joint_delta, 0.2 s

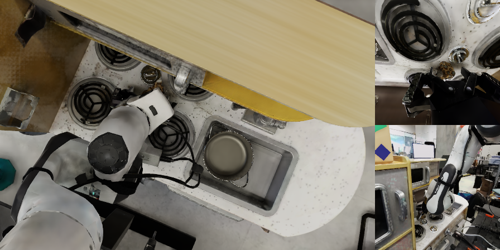R joints -1 66 4 -98 -4 188 -7, 691 49 16, 40 8 -91, -19 98 0, 88. Camera 637 -85 942, 3 2 -100, 44 -90 0

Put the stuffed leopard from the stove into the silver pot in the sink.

R504498494499503499503500
